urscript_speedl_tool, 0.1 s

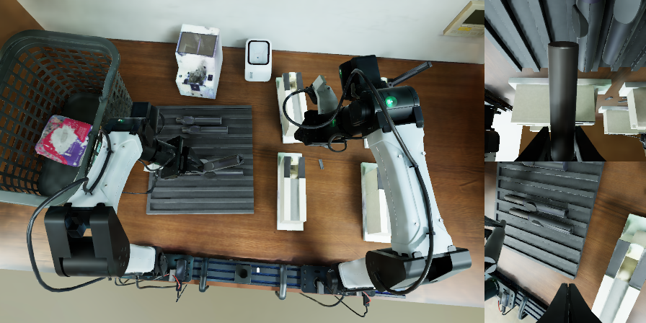R 133 615 256, -51 85 15, 86 48 19, 0. L -113 755 220, 68 73 -7, 6 4 100, 15. Camera 897, 1 95 30, 100 -1 0

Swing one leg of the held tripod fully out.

speedl(in_tool([-0.031, -0.109, 0.032, 0.19, -0.10, 0.02]), a=5) # right
rq_move(255) # right
speedl(in_tool([0.000, 0.000, 0.000, -0.04, -0.01, 0.01]), a=5) # left
rq_move(255) # left
